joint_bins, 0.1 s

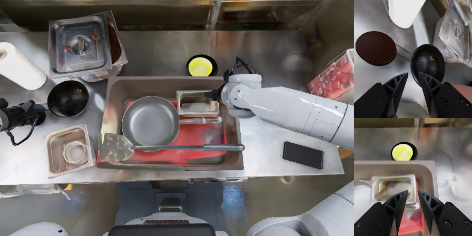R joints 26 -37 -40 -116 149 17 -55, 444 -190 184, 42 -1 -91, -1 -100 0, 25. L joints 35 3 -10 -86 -138 36 14, 411 510 117, 50 -16 -85, 52 -73 44, 35. Camera 136 -13 857, 32 -2 -95, 0 -100 2

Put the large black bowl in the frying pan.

128 128 128 128 128 128 128 69 128 127 128 129 128 128 128 97
